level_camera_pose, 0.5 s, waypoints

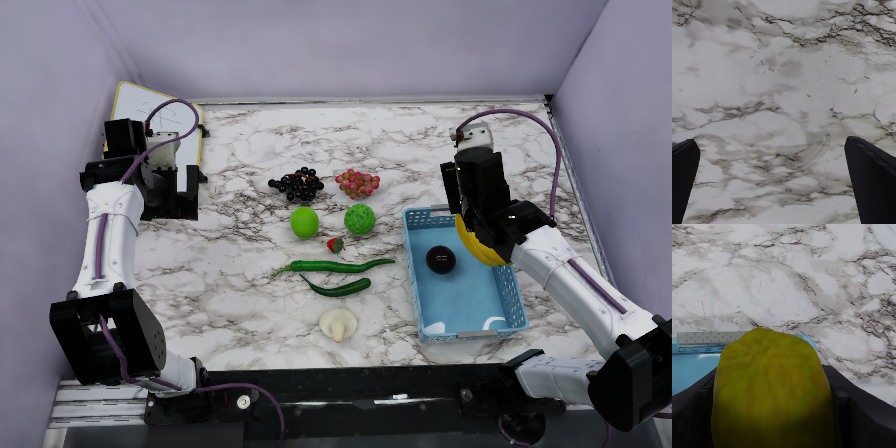R 272 751 505, 16 52 84, 95 -32 2, 54. L -322 791 469, 0 89 46, 100 -1 0, 89. Camera 964, 0 87 49, 100 0 0
R568688376516552584595468502054 L420698367500589546600499500089

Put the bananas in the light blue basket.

R578701359556553564583463459013
